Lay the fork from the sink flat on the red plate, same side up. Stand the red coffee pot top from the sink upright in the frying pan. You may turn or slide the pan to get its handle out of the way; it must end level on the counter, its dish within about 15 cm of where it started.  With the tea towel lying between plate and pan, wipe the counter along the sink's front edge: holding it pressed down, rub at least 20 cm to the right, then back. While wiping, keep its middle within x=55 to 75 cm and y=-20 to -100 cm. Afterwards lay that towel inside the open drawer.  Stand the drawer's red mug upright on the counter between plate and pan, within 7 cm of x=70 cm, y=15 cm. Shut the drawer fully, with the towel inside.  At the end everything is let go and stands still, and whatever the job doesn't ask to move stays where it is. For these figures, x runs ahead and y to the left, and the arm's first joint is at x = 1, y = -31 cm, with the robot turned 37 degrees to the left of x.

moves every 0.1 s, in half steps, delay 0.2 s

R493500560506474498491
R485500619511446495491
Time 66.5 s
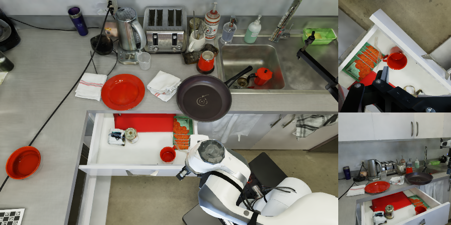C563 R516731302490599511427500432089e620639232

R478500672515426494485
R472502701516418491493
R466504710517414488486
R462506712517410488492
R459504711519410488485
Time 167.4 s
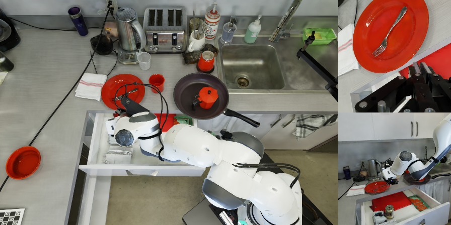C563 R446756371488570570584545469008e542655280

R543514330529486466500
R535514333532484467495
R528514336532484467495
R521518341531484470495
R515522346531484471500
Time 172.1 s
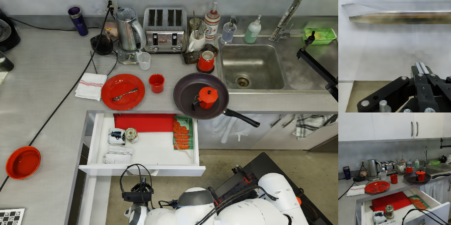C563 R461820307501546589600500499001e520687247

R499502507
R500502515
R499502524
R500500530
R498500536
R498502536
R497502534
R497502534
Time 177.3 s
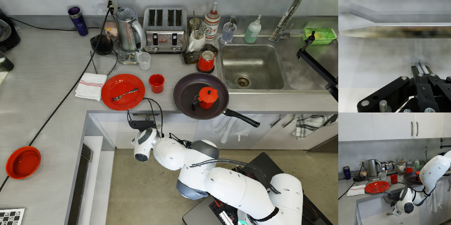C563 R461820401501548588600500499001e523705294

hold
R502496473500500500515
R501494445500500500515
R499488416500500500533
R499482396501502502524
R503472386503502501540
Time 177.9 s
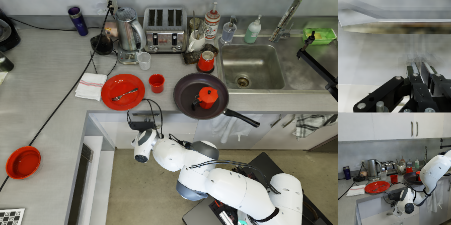C563 R461820396501549587600499500016e522703291

R511462382504504500540
R515456381504504500540
R516454380503504501540
R519464416503504501539
R518476451503506501531
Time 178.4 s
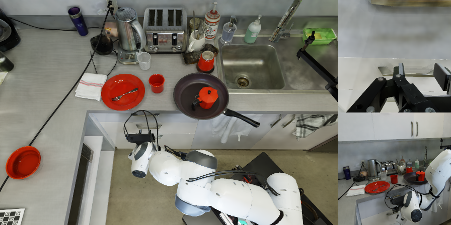C563 R459815375499549587600500501058e520694280

R519488483501506502522
R517496499501506502513
R512498503
R506498504
hold
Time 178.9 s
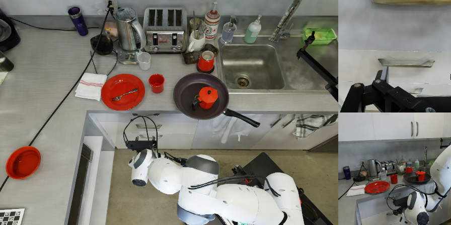C563 R461813368500549587600499500089e520688274

hold
hold
hold
hold
hold
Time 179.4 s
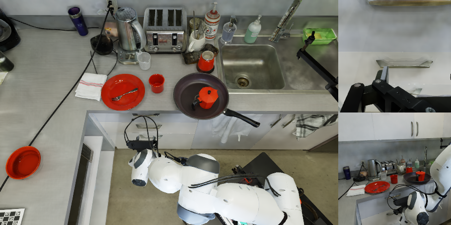C563 R462812368501548588600500499089e520687275

hold
hold
hold
hold
hold
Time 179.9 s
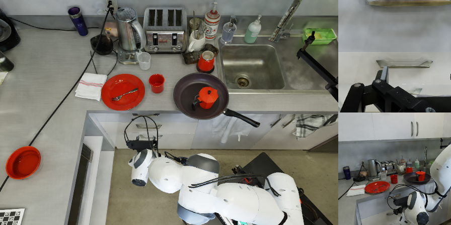C563 R462812369501548588600500499089e520687275

hold
hold
hold
hold
hold
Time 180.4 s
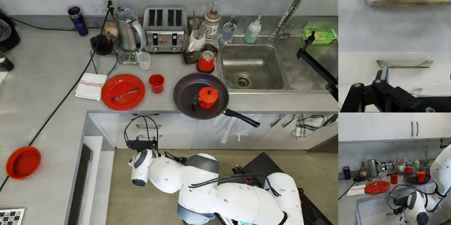C563 R462812369501548588600500499089e520687275

hold
hold
hold
hold
hold
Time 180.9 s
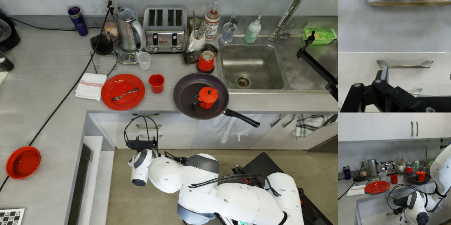C563 R461812369501548588600500499089e520687275

done
